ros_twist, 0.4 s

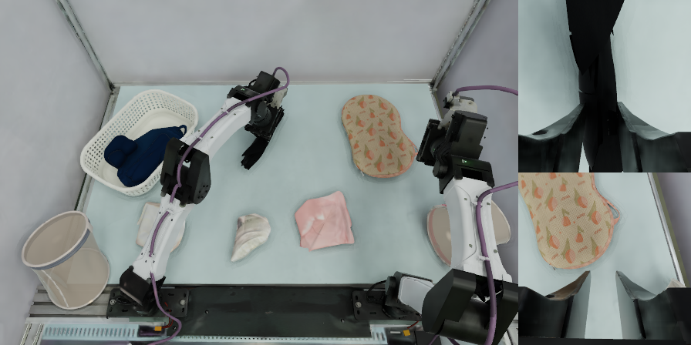R 332 -391 217, 78 -19 -60, -24 -97 0, 28. L 495 22 60, 41 -20 -89, -45 -89 -1, 32. Camera -174 1 963, 51 3 -86, 2 -100 -2

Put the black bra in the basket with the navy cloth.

right_twist: {linear: {x: 0.000, y: 0.000, z: 0.000}, angular: {x: 0.00, y: 0.00, z: 0.00}}
right_gripper: {position: 0.028}
left_twist: {linear: {x: -0.069, y: 0.069, z: 0.157}, angular: {x: -0.04, y: -0.03, z: -0.04}}
left_gripper: {position: 0.000}
